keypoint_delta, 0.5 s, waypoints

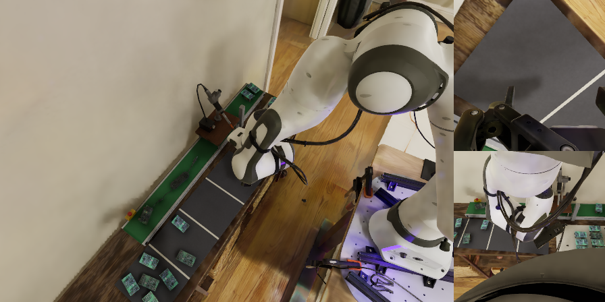R 59 921 444, -14 99 -5, 9 -3 -100, 88. Camera 993, 0 86 51, 100 0 0

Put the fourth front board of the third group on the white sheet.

R390497349438495448562498502
